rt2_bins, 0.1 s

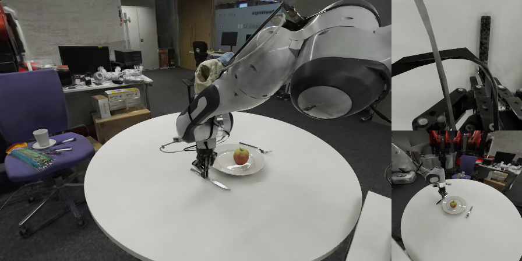R 660 12 17, 0 0 -100, 0 -100 0, 10. Camera 183 556 560, 63 -65 -43, -72 -69 -1

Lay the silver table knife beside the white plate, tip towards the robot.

0 128 128 128 128 128 128 255
